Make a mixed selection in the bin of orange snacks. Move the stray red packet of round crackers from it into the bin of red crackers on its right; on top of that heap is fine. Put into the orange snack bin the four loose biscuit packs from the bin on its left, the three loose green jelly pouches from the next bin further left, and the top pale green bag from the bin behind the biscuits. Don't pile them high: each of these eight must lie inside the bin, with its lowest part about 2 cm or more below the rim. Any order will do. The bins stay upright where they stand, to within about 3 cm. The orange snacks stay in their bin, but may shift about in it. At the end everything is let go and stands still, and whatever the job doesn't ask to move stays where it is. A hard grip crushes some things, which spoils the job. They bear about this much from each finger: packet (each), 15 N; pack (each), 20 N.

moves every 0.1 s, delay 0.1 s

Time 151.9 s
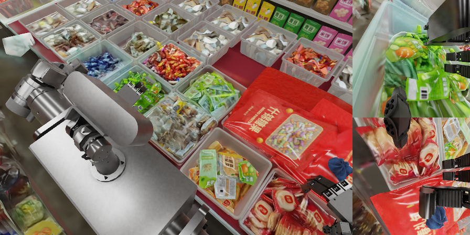C556 R625690284499600499493499400103e604654191 L443728424485596523516479596119e379668408

L500504500
hold
hold
hold
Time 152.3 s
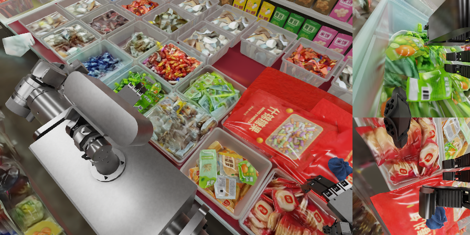C556 R625690284499600499493499400103e604654191 L444729424485596524516479596119e379669407

L500501500500501500495
L500501500500501500495
L501500500500501500491
L501500500500502500491
L501500500500502500491
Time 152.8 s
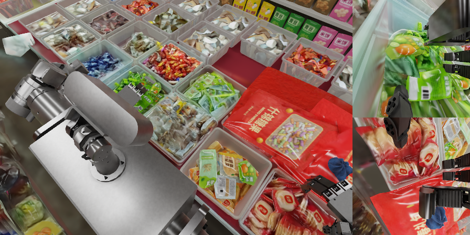C556 R625690284499600499493499400103e604654191 L444729423486596523518480596109e379669408

L501500500500501500495
L500500500500501500491
L500500500500501500491
L500501500500501500491
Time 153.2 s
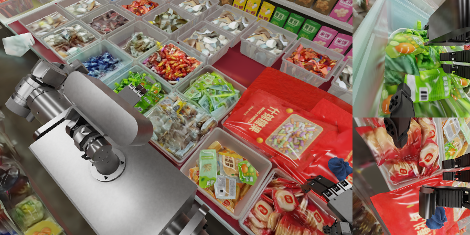C556 R625690284499600499493499400103e604654191 L445729423487596523519479596086e379669408

L500501500500500500491
hold
hold
hold
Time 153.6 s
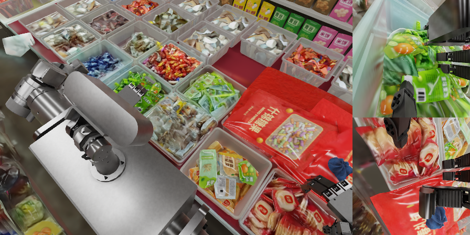C556 R625690284499600499493499400103e604654191 L445729424487596523519479596077e379668408

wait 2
L500500500500500500495
L500500500500500500495
L500500500500500500491
L500500500500500500491
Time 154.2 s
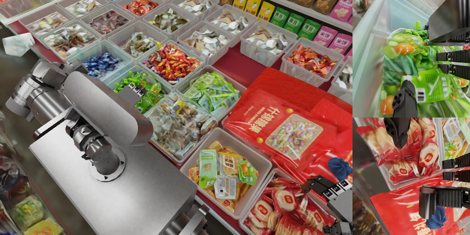C556 R625690284499600499493499400103e604654191 L445729424487596524519479596069e379668408

hold
hold
hold
hold
